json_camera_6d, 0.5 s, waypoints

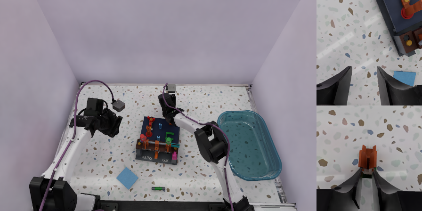R 65 -15 1149, 8 -45 89, 100 3 -8, 16. L -211 111 917, 32 7 94, 84 45 -32, 44. Camera 996, -1 -56 -83
{"right": {"position": [0.065, -0.015, 1.149], "rotation": [-0.006, -0.890, -0.456, 0.996, 0.033, -0.077], "gripper": 0.016}, "left": {"position": [-0.211, 0.111, 0.917], "rotation": [0.445, -0.891, -0.087, 0.835, 0.448, -0.319], "gripper": 0.044}}

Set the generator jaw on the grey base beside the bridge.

{"right": {"position": [0.126, -0.012, 1.079], "rotation": [0.131, -0.854, -0.503, 0.951, 0.251, -0.178], "gripper": 0.000}, "left": {"position": [-0.211, 0.111, 0.917], "rotation": [0.445, -0.891, -0.087, 0.835, 0.448, -0.318], "gripper": 0.045}}
